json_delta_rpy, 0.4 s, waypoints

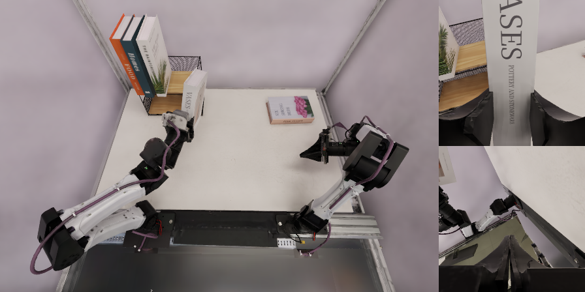R 252 -314 134, 23 88 -41, -38 -31 -87, 0. L 305 143 302, 96 -25 12, -23 -96 -15, 37. Camera -122 16 845, 50 2 -87, 2 -100 -1

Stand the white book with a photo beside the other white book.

{"left": {"position": {"x": 46.0, "y": 78.0, "z": 36.2}, "rotation": {"roll": -12.1, "pitch": -16.1, "yaw": 11.7}, "grip": 0.31}}
